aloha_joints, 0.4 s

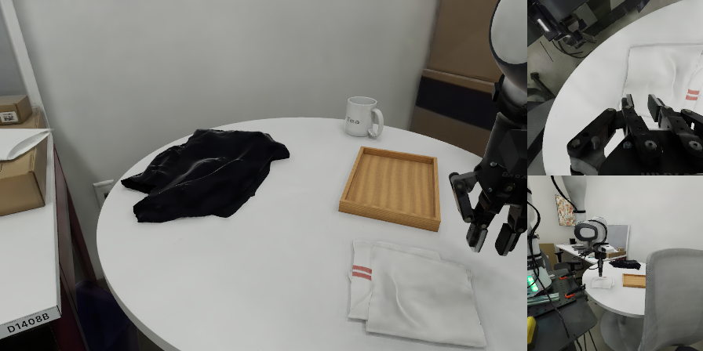R joints -9 7 -1 -165 6 174 16, 338 -63 112, 1 1 -100, 53 85 2, 27. Camera 104 329 403, 82 -31 -48, -35 -94 0
[-0.149, 0.126, -0.020, -2.884, 0.103, 3.029, 0.279, 0.31]

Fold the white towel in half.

[-0.159, 0.353, -0.009, -2.805, 0.146, 3.169, 0.348, 0.32]
